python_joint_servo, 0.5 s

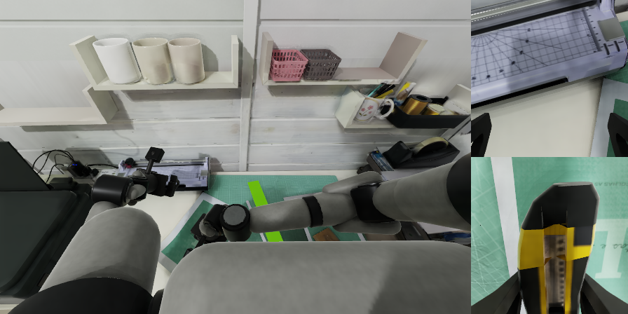R joints -33 12 -92 -105 -56 35 -79, 268 126 59, -1 1 -100, 50 87 1, 41. L joints 29 38 28 -144 25 67 -23, 446 301 143, 64 -17 -75, -25 -97 1, 90. Torso joints 702. Base. Camera 62 60 656, 70 -1 -71, -1 -100 0
right.servo_j([-0.585, 0.206, -1.614, -1.838, -0.985, 0.613, -1.384])
right.gripper.move(0.041)
left.servo_j([0.506, 0.661, 0.490, -2.511, 0.432, 1.169, -0.401])
left.gripper.move(0.090)
torso.move(0.702)
base.move(0.000, 0.000, 0.000)

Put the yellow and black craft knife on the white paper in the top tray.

right.servo_j([-0.813, 0.682, -1.588, -2.131, -0.864, 0.291, -1.251])
right.gripper.move(0.000)
left.gripper.move(0.089)
